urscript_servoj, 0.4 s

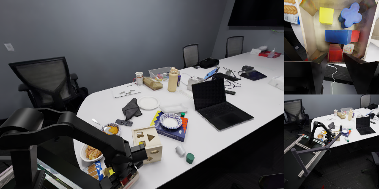R joints -49 114 55 -32 0 -114, 201 -229 63, 0 0 -100, 91 -42 0, 37. Camera 32 -416 667, 76 37 -54, 41 -91 -4
servoj([-0.8468, 1.9825, 0.9655, -0.5574, 0.0006, -1.9835])
rq_move(146)

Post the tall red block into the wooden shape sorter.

servoj([-0.8471, 1.9816, 0.9622, -0.5549, 0.0004, -1.9835])
rq_move(189)
